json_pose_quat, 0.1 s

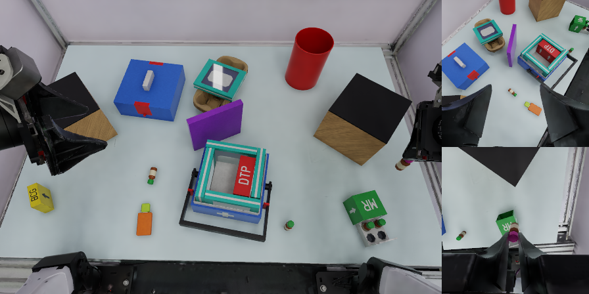R 241 -365 217, 43 -4 -90, -7 -100 1, 15. L 225 220 334, 54 -76 -37, -81 -58 0, 76. Camera 0 -2 707, 45 2 -89, 2 -100 -1
{"right": {"position": [0.241, -0.365, 0.217], "rotation": [0.011, 0.975, -0.035, 0.220], "gripper": 0.015}, "left": {"position": [0.225, 0.220, 0.334], "rotation": [0.256, 0.736, -0.380, 0.498], "gripper": 0.076}}

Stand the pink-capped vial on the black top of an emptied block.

{"right": {"position": [0.332, -0.362, 0.242], "rotation": [0.015, 0.967, -0.056, 0.250], "gripper": 0.000}}
